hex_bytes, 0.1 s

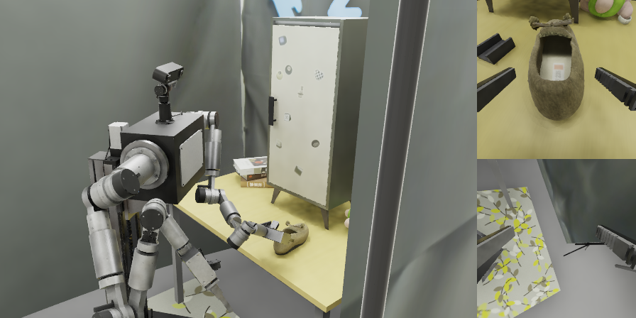R -41 737 918, 54 83 -11, 32 -32 -89, 92. L 180 911 1542, 48 54 69, 82 0 -57, 92. Base. Camera 991, 0 34 94, 100 0 0

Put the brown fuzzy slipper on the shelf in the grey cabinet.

8008008008008008000007C580884B7FB81B801000800800800
